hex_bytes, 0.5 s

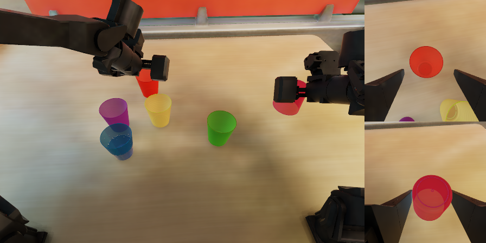R 317 355 401, -3 67 75, 100 2 1, 57. L -118 348 471, 15 77 62, 98 -3 -19, 86. Camera 465, 0 77 63, 100 0 0

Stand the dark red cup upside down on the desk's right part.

7DF85D83A7DF8217B96837FE7BF85D83F815830000
